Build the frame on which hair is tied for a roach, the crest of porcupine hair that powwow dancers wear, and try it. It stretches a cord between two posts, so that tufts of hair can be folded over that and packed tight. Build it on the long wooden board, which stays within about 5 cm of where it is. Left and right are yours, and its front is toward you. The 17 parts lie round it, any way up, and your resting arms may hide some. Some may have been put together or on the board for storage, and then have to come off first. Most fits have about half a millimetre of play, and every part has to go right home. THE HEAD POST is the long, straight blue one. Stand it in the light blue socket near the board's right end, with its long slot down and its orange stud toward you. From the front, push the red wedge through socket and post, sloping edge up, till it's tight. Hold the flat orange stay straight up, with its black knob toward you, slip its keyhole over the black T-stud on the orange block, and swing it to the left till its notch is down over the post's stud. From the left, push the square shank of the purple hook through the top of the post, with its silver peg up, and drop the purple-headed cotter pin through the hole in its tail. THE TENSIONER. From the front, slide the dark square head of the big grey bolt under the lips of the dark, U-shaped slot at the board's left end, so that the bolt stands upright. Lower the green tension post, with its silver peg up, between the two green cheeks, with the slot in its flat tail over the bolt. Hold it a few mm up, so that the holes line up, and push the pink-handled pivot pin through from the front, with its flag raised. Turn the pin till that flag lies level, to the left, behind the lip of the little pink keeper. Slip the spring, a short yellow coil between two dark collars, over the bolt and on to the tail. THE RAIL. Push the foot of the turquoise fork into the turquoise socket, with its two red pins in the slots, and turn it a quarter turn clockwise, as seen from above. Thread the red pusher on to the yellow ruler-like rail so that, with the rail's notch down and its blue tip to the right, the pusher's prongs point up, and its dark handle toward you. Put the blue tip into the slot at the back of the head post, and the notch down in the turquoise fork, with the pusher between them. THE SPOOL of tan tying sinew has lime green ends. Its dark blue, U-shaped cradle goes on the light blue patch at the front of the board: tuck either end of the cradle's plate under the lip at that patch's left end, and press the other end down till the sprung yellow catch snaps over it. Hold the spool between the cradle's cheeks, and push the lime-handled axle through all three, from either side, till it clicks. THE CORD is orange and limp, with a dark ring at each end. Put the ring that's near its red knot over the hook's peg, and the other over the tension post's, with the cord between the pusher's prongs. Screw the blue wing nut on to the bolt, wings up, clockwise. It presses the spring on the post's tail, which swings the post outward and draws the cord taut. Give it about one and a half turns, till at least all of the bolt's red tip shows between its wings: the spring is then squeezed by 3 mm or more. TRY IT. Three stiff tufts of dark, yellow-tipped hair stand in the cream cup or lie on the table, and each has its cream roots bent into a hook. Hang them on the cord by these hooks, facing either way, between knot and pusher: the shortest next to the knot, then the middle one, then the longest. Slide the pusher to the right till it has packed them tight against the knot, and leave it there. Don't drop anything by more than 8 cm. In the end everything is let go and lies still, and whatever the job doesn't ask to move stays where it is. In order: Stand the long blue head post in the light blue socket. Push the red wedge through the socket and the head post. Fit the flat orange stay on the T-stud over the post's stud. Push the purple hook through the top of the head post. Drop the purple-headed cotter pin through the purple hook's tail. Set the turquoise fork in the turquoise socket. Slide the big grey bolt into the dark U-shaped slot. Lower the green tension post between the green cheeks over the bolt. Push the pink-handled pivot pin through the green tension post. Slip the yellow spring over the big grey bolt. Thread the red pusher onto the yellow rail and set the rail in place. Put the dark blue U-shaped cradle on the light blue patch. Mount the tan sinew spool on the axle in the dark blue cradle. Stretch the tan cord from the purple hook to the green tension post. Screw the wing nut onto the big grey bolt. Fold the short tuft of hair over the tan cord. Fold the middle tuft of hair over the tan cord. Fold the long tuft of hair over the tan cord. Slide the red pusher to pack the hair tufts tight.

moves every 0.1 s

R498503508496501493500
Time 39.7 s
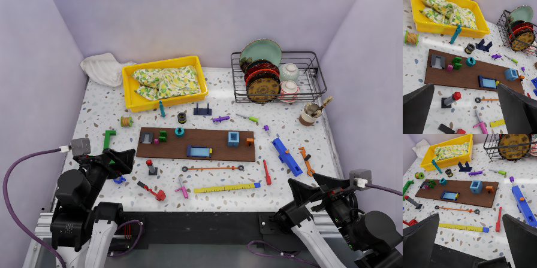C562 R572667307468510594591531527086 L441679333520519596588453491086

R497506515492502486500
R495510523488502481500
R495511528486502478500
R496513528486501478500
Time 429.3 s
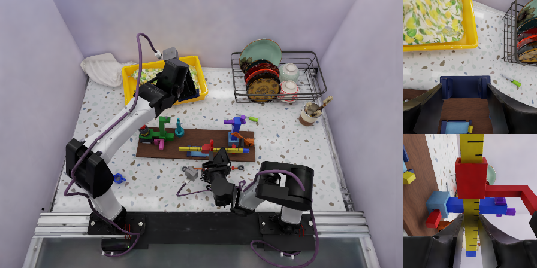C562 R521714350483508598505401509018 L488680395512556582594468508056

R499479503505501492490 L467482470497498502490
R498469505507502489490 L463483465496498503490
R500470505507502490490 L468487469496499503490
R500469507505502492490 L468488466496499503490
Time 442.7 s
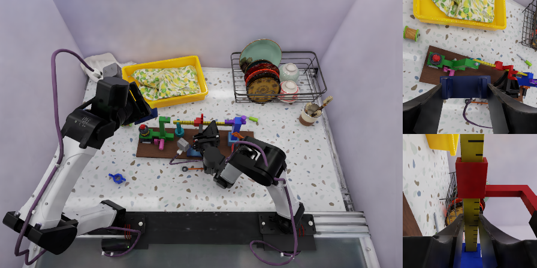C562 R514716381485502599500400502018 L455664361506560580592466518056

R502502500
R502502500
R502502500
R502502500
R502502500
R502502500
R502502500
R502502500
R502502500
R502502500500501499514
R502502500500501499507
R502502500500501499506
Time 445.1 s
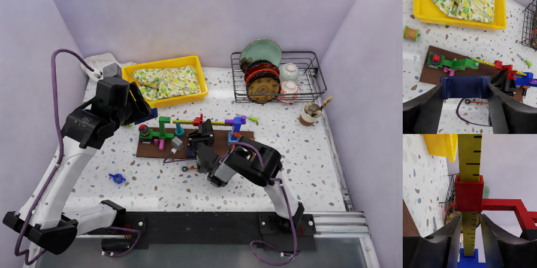C562 R508715382487501599498400501025 L455664361506560580592466518056

R485505497
R487505496
R488505496
R487505496
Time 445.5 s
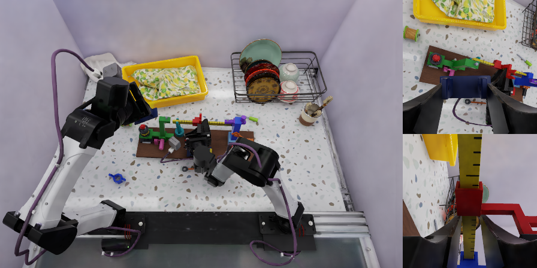C562 R506715382487501599498400501025 L455664361506560580592466518056

R485504496
R485504496499498500500
R485504496
R488504496
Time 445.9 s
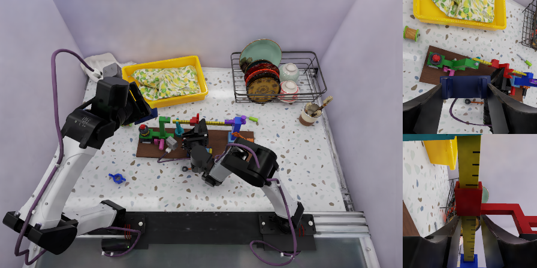C562 R503715382487501599499400501025 L455664361506560580592466518056

R490504496
R492504496
R493504496
R493504496
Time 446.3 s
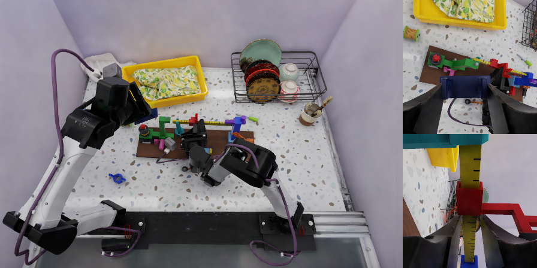C562 R501716382486501599498400501025 L455664361506560580592466518056

R496503497
R499502499
hold
hold
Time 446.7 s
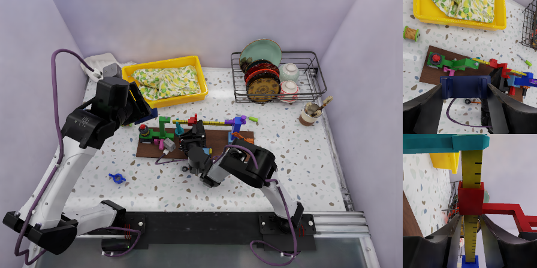C562 R501716381486501599499400501025 L455664361506560580592466518056

R505500495500501501500
R510498490
R512499480500502501500
R513501472499502500500
R513501465497503499500
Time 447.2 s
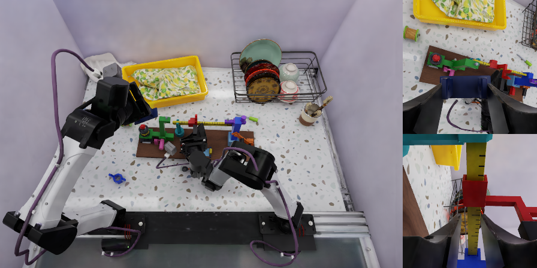C562 R502717378485501599499400501025 L455664361506560580592466518056

R514504461494503497500
R516498458491503498500
R519488458490504501500
R518484469493505502500
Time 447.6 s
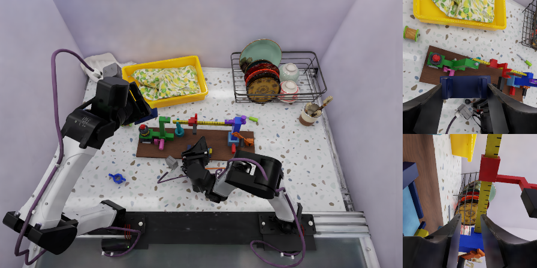C562 R503719363484512598494401511025 L455664361506560580592466518056

R518484473493503502500
R520490476492502499500
R531487477489501498500
R536477479488501500500
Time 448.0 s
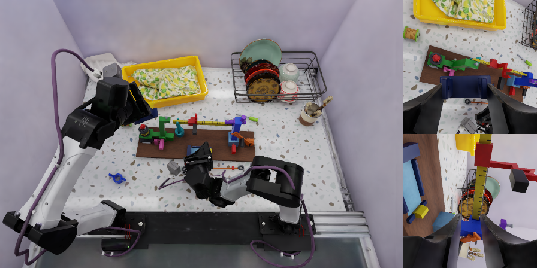C562 R506717356484518597495402518025 L455664361506560580592466518056

R544473484488503501500
R548478488487503499500
R539493491489502496500
R543499494488503494500
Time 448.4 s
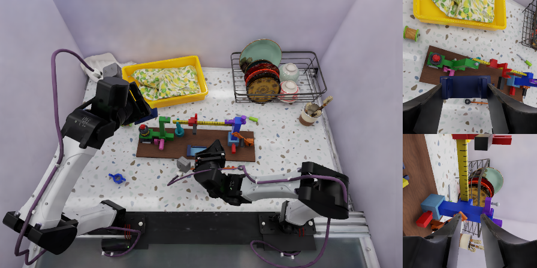C562 R516704351483527595502404527025 L455664361506560580592466518056

R546499497487504493500
R543498499488505494500
R543491501488506497500 L508510491496499501490
R540490502488506498500 L517519483492497502490
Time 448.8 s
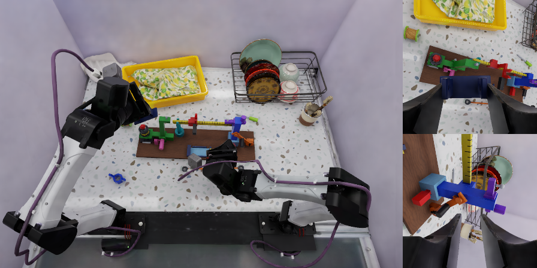C562 R527703351488537592500407538025 L455664361505560580592467519056

R540488504487506498500 L521527476489496502490
R542484506487506500500 L529533477489496501490
R541482507486506501500 L528533482492495500490
R541483508484507501500 L531533485495495500490
